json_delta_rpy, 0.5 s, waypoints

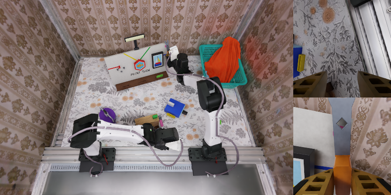R 597 -122 172, 93 30 -19, 34 -92 19, 18. L 64 -89 92, 21 -44 -87, -90 26 -35, 38. Camera -165 4 949, 49 2 -87, 0 -100 -3

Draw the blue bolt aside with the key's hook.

{"right": {"position": {"x": -4.1, "y": -1.4, "z": -17.7}, "rotation": {"roll": -0.6, "pitch": 2.6, "yaw": 0.0}, "grip": 0.04}, "left": {"position": {"x": 0.1, "y": 0.0, "z": 0.1}}}
